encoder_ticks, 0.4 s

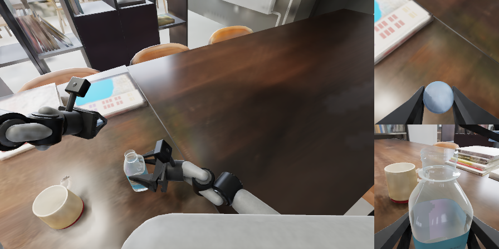R joints 11 24 -47 -118 -2 4 -38, 332 207 96, 7 100 -5, 100 -7 0, 56. L joints -83 84 -106 -107 82 -1 -1, 444 322 172, 73 -22 -65, -28 -96 1, 30. Torso joints 570. Base. Camera 64 60 552, 69 1 -72, 1 -100 0
2177,2318,1510,706,2026,2090,1615,56,1102,3004,843,826,2980,2039,2031,30,570,0,0,2048

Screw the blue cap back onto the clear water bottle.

2177,2318,1511,706,2026,2090,1615,15,1023,3080,798,725,2906,2080,1986,19,570,0,0,2048
